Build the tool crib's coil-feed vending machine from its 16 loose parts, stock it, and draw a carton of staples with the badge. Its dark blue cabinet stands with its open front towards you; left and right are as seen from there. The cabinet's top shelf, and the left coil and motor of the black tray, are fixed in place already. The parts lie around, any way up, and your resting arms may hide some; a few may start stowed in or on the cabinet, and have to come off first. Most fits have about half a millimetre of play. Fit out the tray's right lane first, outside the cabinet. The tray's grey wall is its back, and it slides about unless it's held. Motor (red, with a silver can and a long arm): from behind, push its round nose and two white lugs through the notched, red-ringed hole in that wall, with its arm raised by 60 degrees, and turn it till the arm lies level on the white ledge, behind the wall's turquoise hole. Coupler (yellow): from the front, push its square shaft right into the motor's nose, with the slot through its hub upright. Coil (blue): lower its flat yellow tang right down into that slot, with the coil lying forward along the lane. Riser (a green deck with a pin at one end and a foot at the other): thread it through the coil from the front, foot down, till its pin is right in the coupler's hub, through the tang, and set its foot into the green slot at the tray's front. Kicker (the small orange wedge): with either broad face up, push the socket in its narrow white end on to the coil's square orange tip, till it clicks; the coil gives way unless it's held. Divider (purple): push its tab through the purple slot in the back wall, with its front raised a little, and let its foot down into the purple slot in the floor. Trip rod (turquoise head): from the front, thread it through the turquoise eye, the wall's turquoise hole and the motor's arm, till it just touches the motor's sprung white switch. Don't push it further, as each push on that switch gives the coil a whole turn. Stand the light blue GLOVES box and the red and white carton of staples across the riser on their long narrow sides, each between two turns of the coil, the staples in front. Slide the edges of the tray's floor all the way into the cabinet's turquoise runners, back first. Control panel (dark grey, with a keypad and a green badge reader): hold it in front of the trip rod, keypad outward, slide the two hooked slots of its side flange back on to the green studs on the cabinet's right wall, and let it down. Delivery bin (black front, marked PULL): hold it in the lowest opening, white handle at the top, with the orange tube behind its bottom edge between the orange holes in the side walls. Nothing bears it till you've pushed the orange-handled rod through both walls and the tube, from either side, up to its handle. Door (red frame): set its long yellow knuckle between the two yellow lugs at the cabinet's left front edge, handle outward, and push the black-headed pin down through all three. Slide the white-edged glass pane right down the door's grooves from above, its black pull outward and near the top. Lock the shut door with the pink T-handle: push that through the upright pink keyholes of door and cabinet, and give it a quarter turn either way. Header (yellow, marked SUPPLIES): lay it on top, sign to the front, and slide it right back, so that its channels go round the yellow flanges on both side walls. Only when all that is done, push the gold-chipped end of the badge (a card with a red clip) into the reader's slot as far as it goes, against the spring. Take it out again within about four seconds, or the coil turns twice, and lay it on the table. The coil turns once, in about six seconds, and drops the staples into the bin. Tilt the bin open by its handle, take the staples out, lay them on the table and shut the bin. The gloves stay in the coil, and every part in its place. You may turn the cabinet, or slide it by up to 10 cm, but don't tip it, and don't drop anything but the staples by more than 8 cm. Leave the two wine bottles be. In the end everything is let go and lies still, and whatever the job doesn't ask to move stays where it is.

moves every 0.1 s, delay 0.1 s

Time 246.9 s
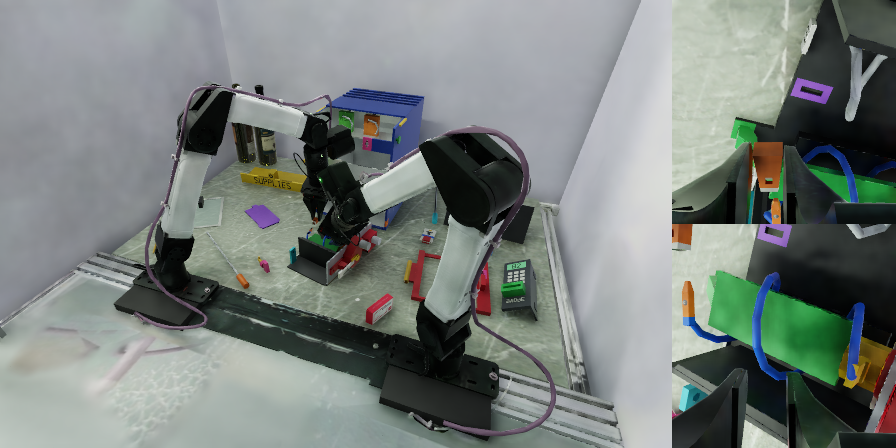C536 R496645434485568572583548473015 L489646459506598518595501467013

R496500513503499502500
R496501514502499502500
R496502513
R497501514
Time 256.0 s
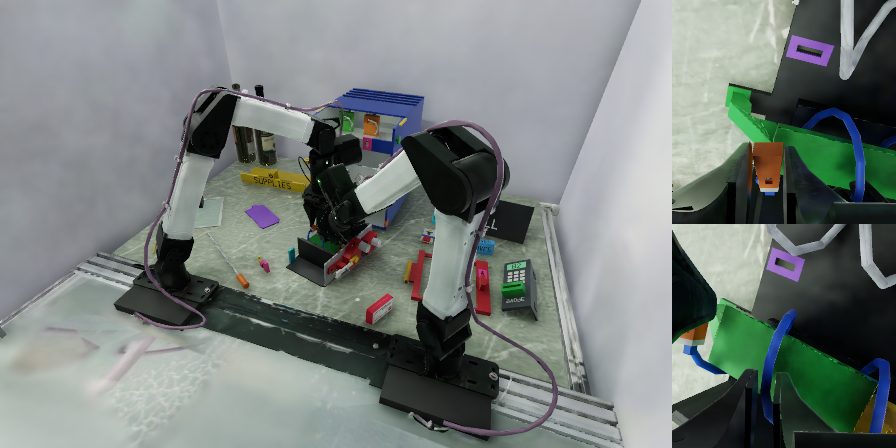C536 R494648439483567572583549474005 L488647451499599515591507459013

L500498500
L500498501
L500498501
L500498501
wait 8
L501499500500500499514
L501499500500500499508
L501500499500500499507
L499501502
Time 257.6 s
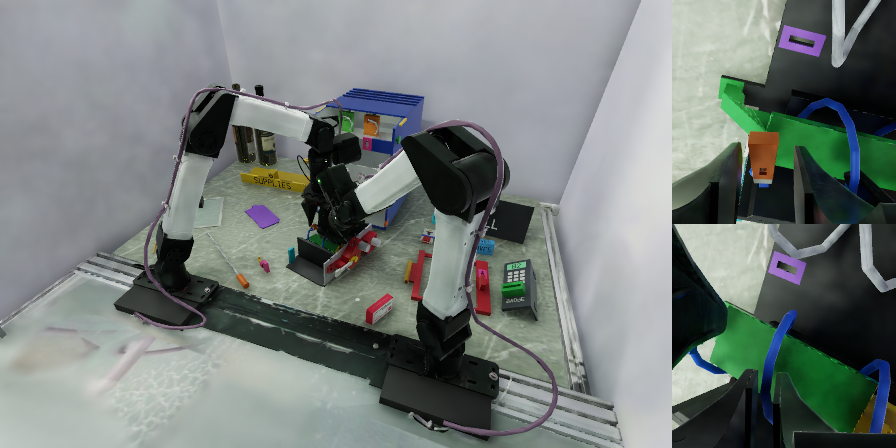C536 R494648440484566573583550474005 L489646450501599513591505459022

R499502498 L498504502
R499502498 L498504503
R499502498 L499504503
R499502498 L499503503
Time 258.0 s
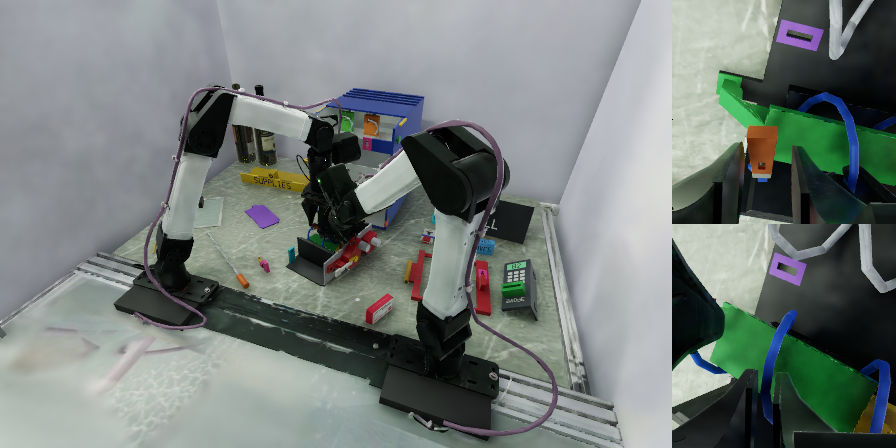C536 R495648440484566574583550474005 L489646450501599513591504459021

R499502498 L499503503
R499502498 L500503503
R500502498 L501503503
R500502498 L501502502
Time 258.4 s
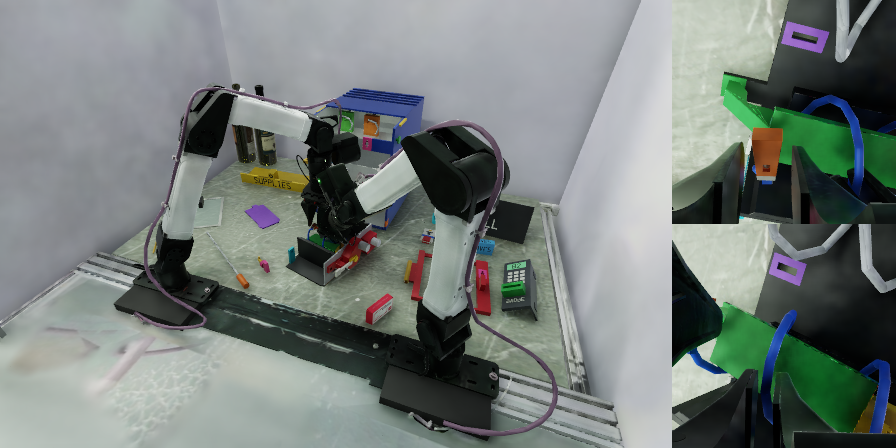C536 R495648440484566574583550474005 L488646450500599513591506459021

R500502498 L502502501
R499502498 L502502501
R499502498 L501502500
R500501498 L501502500
